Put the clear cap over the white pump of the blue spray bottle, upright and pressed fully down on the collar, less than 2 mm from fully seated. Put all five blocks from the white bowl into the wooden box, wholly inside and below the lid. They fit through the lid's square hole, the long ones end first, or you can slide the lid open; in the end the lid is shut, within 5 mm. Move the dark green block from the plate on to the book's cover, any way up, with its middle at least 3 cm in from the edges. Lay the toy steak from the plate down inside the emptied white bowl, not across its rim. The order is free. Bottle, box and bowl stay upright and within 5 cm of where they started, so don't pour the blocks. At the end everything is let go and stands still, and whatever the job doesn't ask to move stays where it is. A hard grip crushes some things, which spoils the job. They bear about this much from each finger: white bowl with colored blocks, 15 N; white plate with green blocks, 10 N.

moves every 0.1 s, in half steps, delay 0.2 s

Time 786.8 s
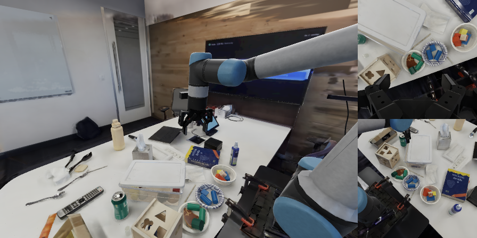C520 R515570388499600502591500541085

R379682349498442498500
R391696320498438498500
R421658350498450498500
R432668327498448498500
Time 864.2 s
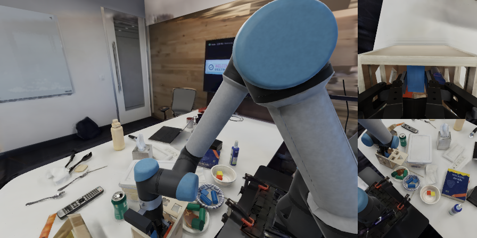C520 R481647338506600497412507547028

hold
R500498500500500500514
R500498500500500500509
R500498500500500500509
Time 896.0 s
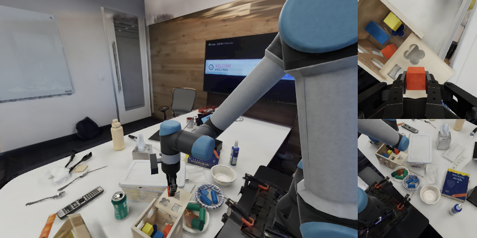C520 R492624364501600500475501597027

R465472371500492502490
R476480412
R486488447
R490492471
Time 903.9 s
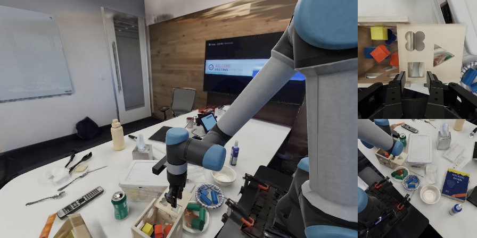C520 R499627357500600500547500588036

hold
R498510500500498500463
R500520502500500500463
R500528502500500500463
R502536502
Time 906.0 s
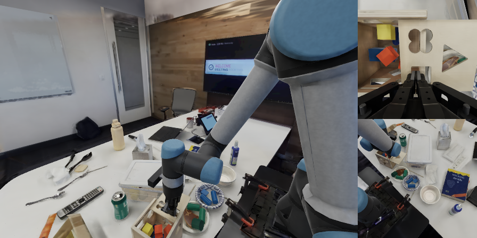C520 R495635350500600500547500588001

R475502460
R473502458
R473502458
R471502456
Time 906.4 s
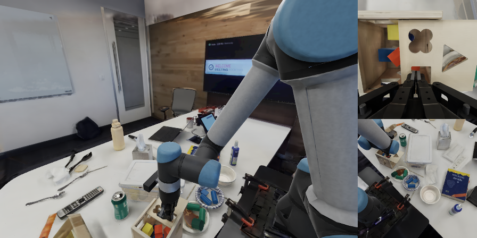C520 R493635345500600500547500588001

R473502458
R473502456
R473502458
R475502460
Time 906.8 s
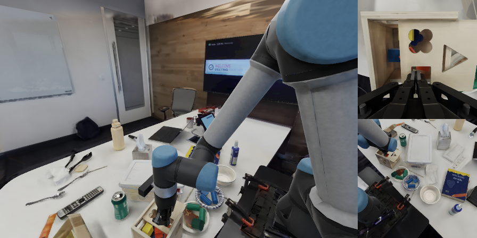C520 R490635340500600500547500588001

R475502462
R477502464
R478502466
R482502473
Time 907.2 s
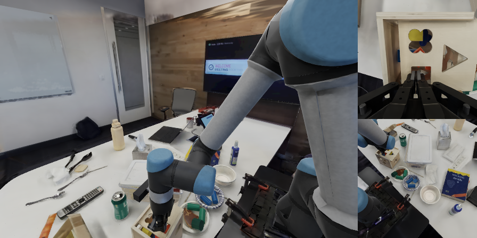C520 R487635336500600500547500588001

R487502481
R491502487
R493502491
R494502494
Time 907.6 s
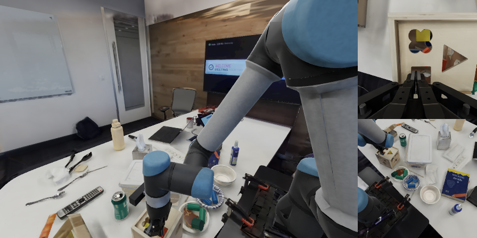C520 R485635333500600500547500588001

R496502496
hold
R500490500
R500476500
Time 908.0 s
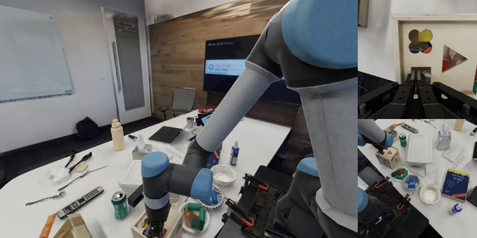C520 R485635332500600500547500588001

R500464502
R500454502
R500456502500500502540
R500460502500500502540
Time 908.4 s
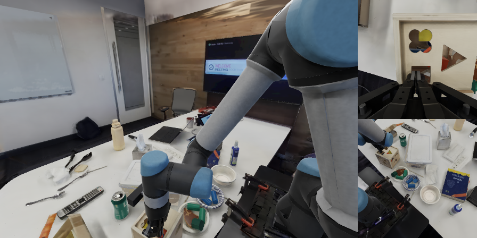C520 R485634332501600500547500588001

R500470502500500502540
R500478502500500502540
R500486502500500502540
R500490502500500500526
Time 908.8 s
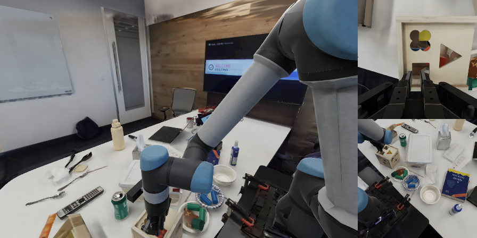C520 R485630332500600500547500588022

R500492504500500500514
R500494504500500500514
R500494504
R498496504
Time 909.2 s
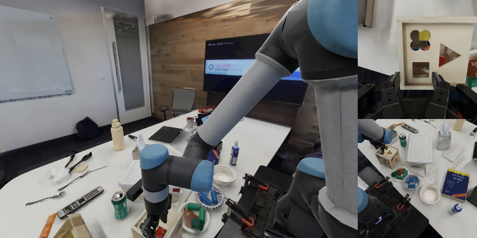C520 R485629332501600500547500588054

R500498502
R500498502
hold
hold
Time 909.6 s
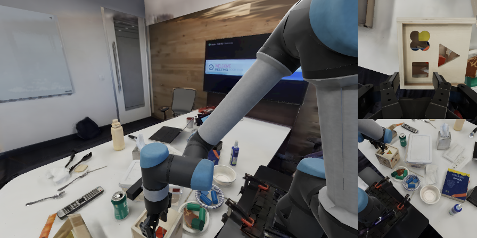C520 R485628332500600500547500588055

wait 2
R502502502500502500500
R507502509500512498500
R517502519500526496500
R528504534499542492500
R541504547499558490500
R552504558499574486500
R563504567499588484500
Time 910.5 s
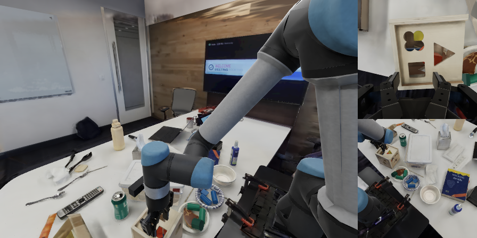C520 R485628333501600500553500585055

R573502573501600480500
R583502576502610478500
R589502575504616476500
R593500573504620476500
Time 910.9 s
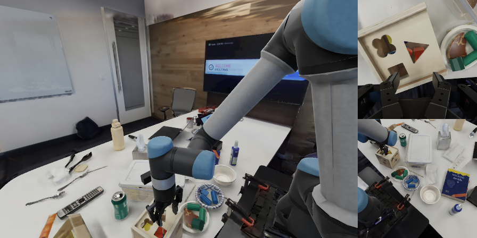C520 R492628342507600498580496560055

R595500567506620474500
R594500561506618474500
R592500555506612474500
R587498546508606475500
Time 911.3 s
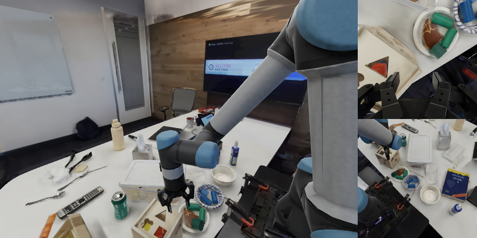C520 R503628351515599493598486515055

R579498540508594476500
R570498531506582478500
R556498524505566482500
R543500515503548486500
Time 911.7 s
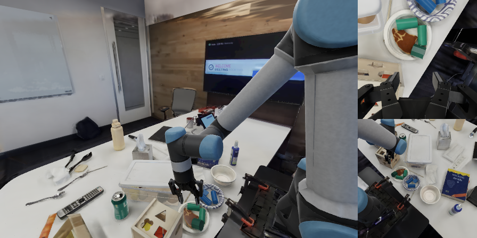C520 R513628357521597488593477471055

R527500508503532490500
R518500503502518494500
R510500501500510496500
R506500500
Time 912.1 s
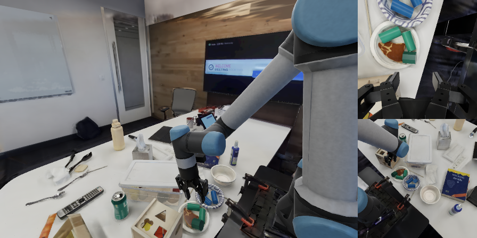C520 R518628360523596485582472450055

R504502498
hold
hold
hold
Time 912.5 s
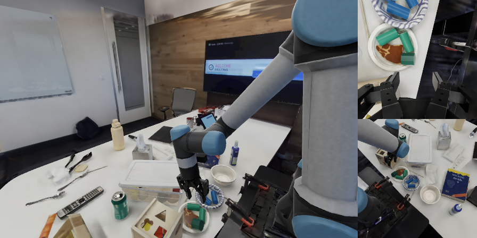C520 R519628360524596484580471447055

hold
R498526502
R496580504
R496634502
R500646500
R502618498
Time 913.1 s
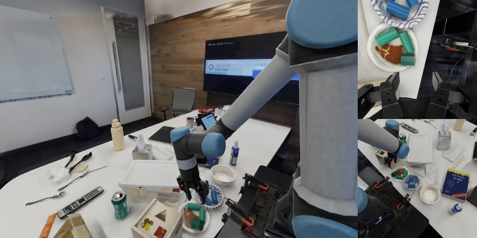C520 R519631360524596484580471447055

R502580496
R502544498
R500522498
R500512500
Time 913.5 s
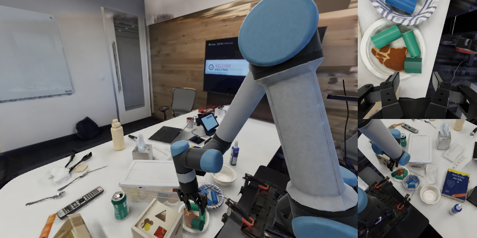C520 R519646360524596484580471447055

R500506500
hold
hold
hold
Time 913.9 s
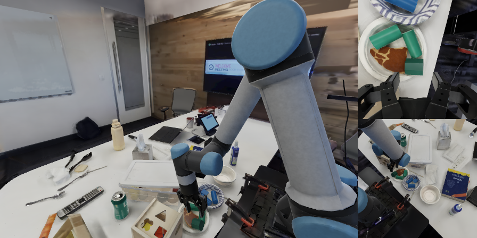C520 R519648360524596484580471447055

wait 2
R502510498502502502500
R504522498504504504500
R504532496505506508500
R506540494506504506500
R508544495504504504500
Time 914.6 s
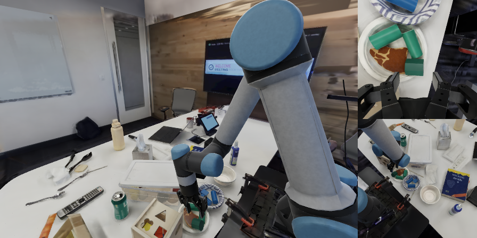C520 R520649360523596484580472447055

R508546495
R510548495
R511548493
R510544495
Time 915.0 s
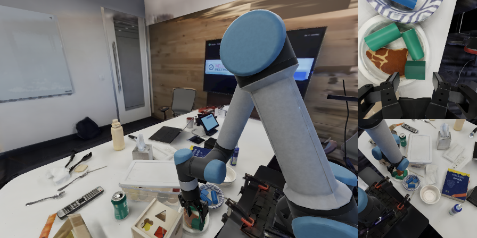C520 R520654359521597486580475445055

R508536495
R506530496
R504520498
R502512500
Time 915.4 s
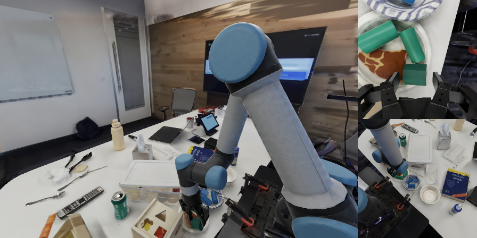C520 R522659358521597486580475445055

R502506500
hold
R502502500500500500460
R500502500500500500460
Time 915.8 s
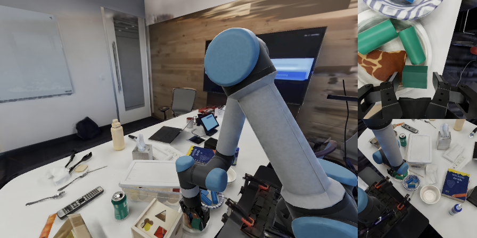C520 R522661358521597486580475445055

R500502500500500500460
hold
R500488500500500500460
R500476502500500500461
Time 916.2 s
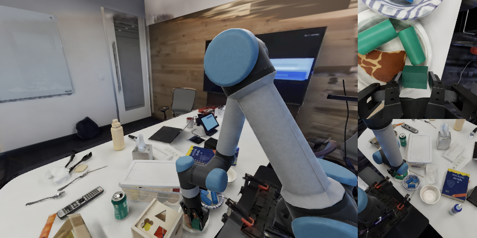C520 R522661358521597486580475445040

R500464502500500500461
R500454502500500500461
R500450500
R498448500
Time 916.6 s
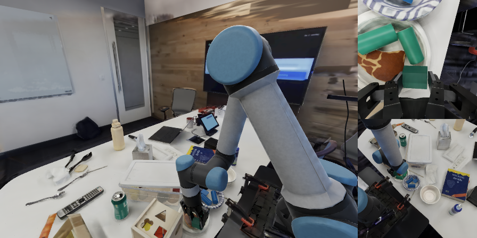C520 R522659358521597486580474445039

R498446500
R498456500
R498456500
R500456500
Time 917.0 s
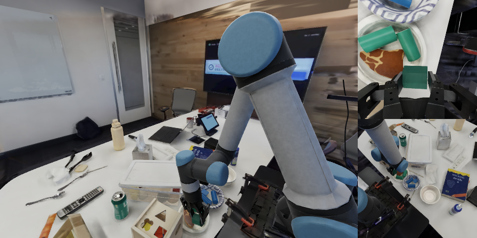C520 R522654358521597486579474445039

R500452500
R500450500
R500448500
R498448500
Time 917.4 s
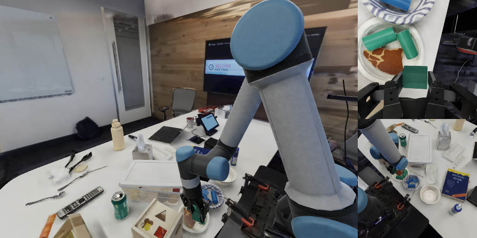C520 R522649358521597486579474445039

R498446500
R498458500
R498458502
R496456502
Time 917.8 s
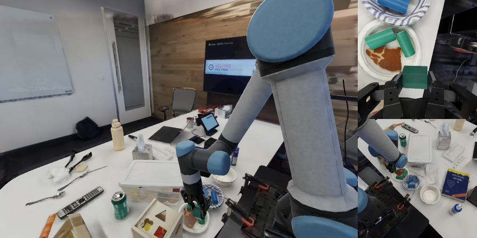C520 R522643358522597485579474445039

R496452502
R496448502
R496446502
R496446502
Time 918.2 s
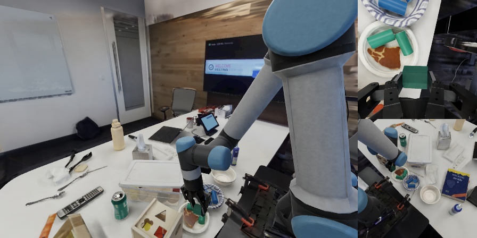C520 R523638358522597485579474445039

R496446502
R496456504
R496456504
R496456504
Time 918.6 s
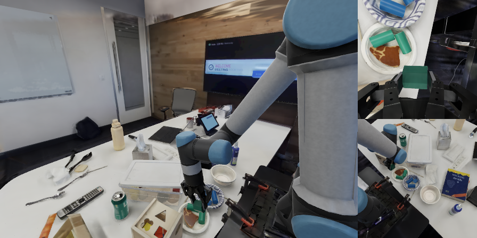C520 R523633358522597485579474445039

R496452502
R496448502
R496446502
R496444502
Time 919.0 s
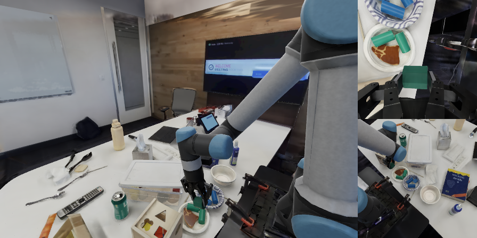C520 R523628358522597485579474445039

R496444502
R496456502
R496468502
R496480502
